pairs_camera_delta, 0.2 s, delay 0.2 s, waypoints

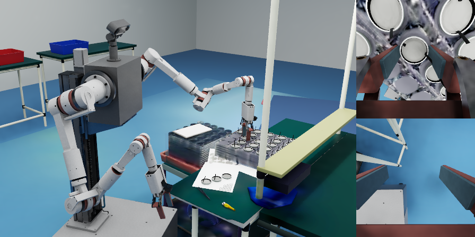R -44 372 1533, 27 93 26, -33 34 -88, 78. L 369 100 2106, 0 94 34, 24 33 -91, 48. Base. Camera 902, 0 -94 -34

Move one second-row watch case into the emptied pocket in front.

R: position x=+1 y=+0 z=+0 rotation rx=+0.0 ry=+0.0 rz=-0.1 | L: position x=-2 y=-4 z=+1 rotation rx=-0.5 ry=-0.1 rz=+0.3 grip=-20 | base forward=+0 left=+0 turn_left=+0.0
